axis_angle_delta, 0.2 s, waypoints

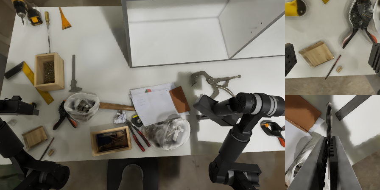R 471 -345 176, 2 -3 -100, -59 -80 1, 4. L 485 421 189, 0 -2 -100, -1 -100 2, 80. Camera 381 -52 870, 25 -3 -97, -1 -100 3

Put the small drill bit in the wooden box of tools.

right position: -1.7 6.4 0.0; rotation: 0.22 -0.14 -0.97 0.5; gripper: 0.0
left position: 0.1 0.2 0.0
